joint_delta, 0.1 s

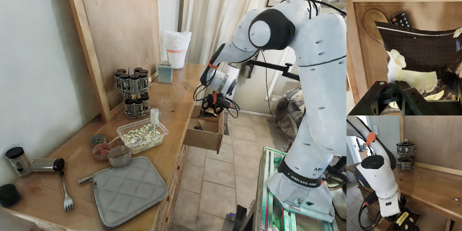R joints -1 29 -35 -128 60 153 -6, 450 -344 -67, 25 1 -97, 95 20 24, 55. Camera 234 599 505, 38 -76 -53, -88 -47 5

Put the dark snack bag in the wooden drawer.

R455563554536574520426500
